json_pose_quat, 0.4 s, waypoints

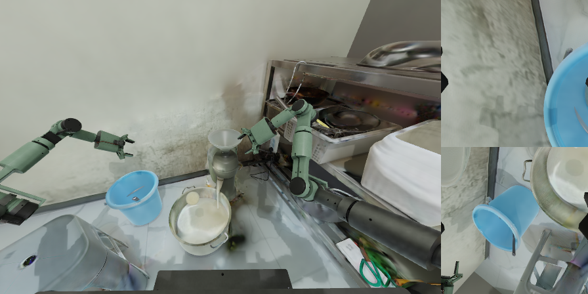R 744 -118 676, 28 59 -76, -72 -39 -57, 75. L 830 551 604, 56 -38 -74, -81 -7 -58, 75. Base. Camera 102 -3 1129, 81 0 -58, -1 -100 -2
{"right": {"position": [0.744, -0.118, 0.676], "rotation": [0.348, -0.833, 0.430, 0.010], "gripper": 0.075}, "left": {"position": [0.830, 0.551, 0.604], "rotation": [0.078, -0.642, 0.676, -0.353], "gripper": 0.075}, "base": [0.000, 0.000, 0.000]}

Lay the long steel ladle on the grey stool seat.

{"left": {"rotation": [0.079, -0.642, 0.676, -0.354]}, "base": [0.019, 0.007, -0.011]}
